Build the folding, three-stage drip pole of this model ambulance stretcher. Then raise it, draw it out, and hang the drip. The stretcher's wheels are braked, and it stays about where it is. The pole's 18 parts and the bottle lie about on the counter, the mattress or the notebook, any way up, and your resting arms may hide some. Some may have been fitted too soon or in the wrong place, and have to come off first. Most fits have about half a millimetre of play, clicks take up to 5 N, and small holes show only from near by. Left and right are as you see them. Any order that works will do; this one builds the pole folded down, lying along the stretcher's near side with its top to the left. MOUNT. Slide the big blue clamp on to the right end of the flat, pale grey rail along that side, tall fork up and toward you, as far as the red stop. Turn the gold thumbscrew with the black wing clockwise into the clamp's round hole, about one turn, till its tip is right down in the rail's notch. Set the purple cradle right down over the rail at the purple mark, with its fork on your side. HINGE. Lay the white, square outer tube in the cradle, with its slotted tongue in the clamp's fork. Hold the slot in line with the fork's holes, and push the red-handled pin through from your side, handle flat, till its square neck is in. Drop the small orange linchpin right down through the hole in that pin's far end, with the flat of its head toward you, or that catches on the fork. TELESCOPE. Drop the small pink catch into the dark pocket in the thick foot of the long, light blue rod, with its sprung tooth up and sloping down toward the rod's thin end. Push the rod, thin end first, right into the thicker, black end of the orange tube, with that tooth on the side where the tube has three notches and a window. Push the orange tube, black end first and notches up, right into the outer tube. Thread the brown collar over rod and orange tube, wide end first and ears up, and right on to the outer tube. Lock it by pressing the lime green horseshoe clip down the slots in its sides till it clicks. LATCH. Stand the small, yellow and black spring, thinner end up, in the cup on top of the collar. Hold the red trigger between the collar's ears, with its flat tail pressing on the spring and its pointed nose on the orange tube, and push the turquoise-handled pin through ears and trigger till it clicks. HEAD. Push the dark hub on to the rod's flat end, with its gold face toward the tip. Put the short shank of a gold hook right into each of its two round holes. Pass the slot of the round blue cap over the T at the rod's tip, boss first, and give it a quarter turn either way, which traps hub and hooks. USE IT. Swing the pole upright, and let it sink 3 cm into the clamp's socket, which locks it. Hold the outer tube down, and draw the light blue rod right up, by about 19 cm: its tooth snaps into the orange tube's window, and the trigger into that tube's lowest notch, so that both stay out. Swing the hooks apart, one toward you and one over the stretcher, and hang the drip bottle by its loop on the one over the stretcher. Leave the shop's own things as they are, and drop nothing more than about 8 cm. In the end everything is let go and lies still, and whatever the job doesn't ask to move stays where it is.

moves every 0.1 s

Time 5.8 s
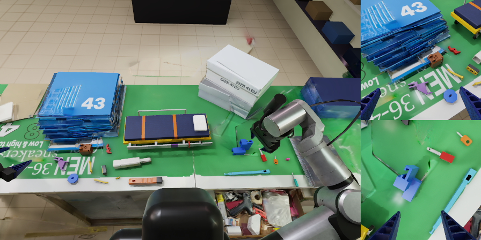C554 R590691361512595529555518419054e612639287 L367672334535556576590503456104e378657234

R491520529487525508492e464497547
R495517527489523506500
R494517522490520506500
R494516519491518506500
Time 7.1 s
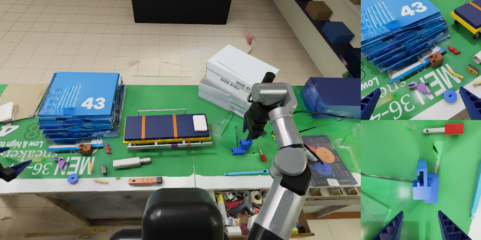C554 R584704376504600501510501400047e584643314 L367672334535556576590503456104e378657234

R501515499
R501514499
R500513499
R501512499
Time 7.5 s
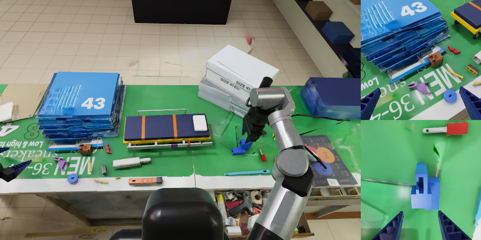C554 R584709376504600501510501400047e587644313 L367672334535556576590503456104e378657234

R500510500
R500509500
R500509500
R501508499
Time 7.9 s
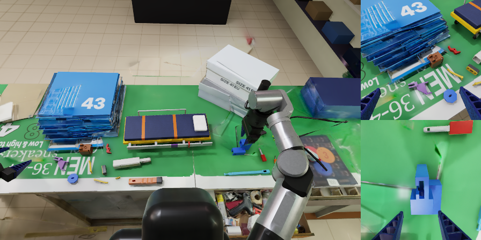C554 R584713376504600501510501401047e588646313 L367672334535556576590503456104e378657234

R501507499e500497499
R501507499e499497500
R503505500
R501504500
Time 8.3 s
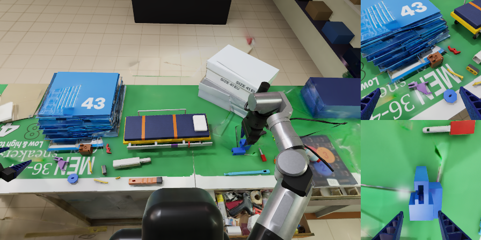C554 R584715376504600501510501400047e588645313 L367672334535556576590503456104e378657234

R500505500
R501506499
R501506499
R501505499
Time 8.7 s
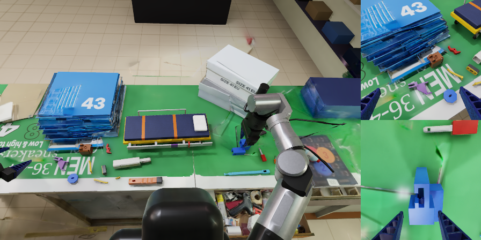C554 R585717376504600501510501401047e588646313 L367672334535556576590503456104e378657234

R500505500
R501505500
R501506499
R500506499
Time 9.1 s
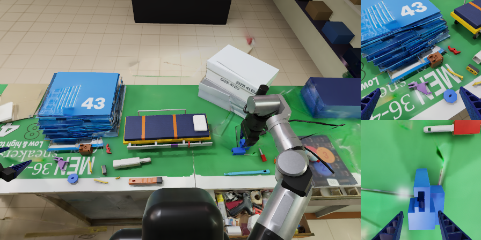C554 R585719376504600501510501400047e589647313 L367672334535556576590503456104e378657234

R500505499
R501503500500501500460
R501502500500501500460
R501501500499500500468
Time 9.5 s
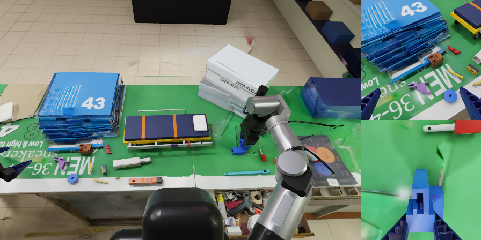C554 R584720376504600501510501400030e589647313 L367672334535556576590503456104e378657234

R501501500499500500471
R500501499500500500471
R500501499500500500471
hold
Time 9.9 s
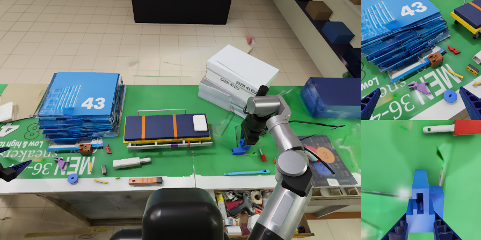C554 R585720376504600501509501400030e589647313 L367672334535556576590503456104e378657234

hold
hold
hold
R499488500 L510500503499496493500
R498475500 L521499506498492486500
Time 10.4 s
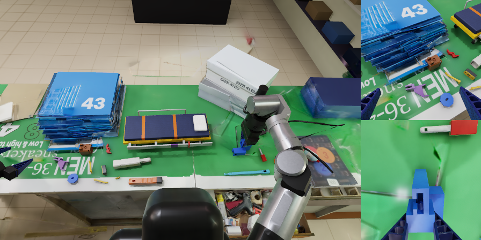C554 R585718376504600499510499400030e588646313 L369672335535554577592496461104e378658233

R486466502502501507490 L536500509497489478500
R475466502503501512490 L545500511496487472500
R463460501505501518490 L549501511494489470500
R453453501505501522490 L550502511493490469500
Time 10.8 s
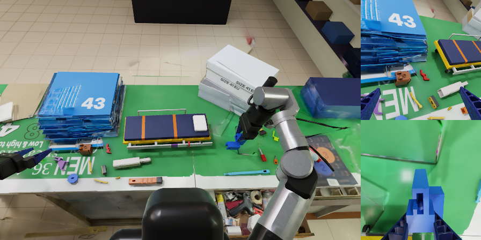C554 R575706376489599502508503400030e589643311 L384671339540544580589461477104e379660228

R448451500505501525490 L550502512492492469494
R447453500505501525490 L550502511491494469494
R447455499506501525490 L550501512489495468489
R444458499506501526490 L552502512488497468492
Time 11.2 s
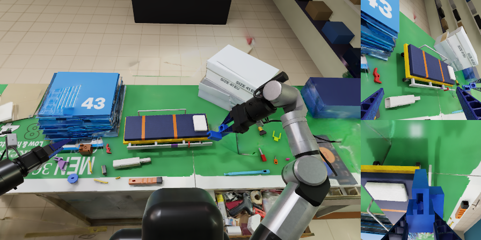C554 R553687375454589509504512401030e593640308 L404670345549533581562422494095e380661227

R448463498505501525490 L553502512487499469488
R451467498504501524490e514498487 L553502511486501468491
R458474498504501520490e511497489 L553501512485503469487
R467482498503501515490 L553502512483505471491
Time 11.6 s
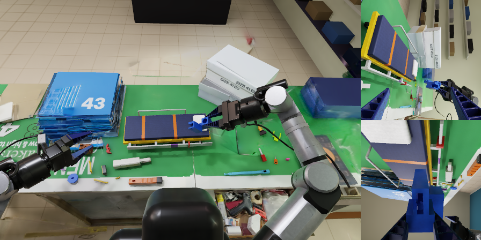C554 R530673375426565515496518402030e599641303 L428670351564521574514402515078e378659235

R475487497502500512490 L550501512483507475489
R481489499502500509490 L545501511484507479493
R491493500502500505490 L538501510486507482491e498500532
R498495500 L534501509487507485494e499506531
